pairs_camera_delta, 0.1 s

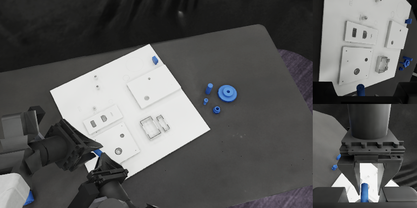R -138 143 679, -58 -64 50, 56 -77 -32, 12. L -157 122 668, 43 -10 90, 57 -74 -35, 34. Camera 780, 1 -42 -91

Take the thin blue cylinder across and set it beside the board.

R: position x=+0 y=+0 z=+0 grip=-12 | L: position x=+0 y=+4 z=+11 rotation rx=-2.4 ry=+0.1 rz=-1.2 grip=+1
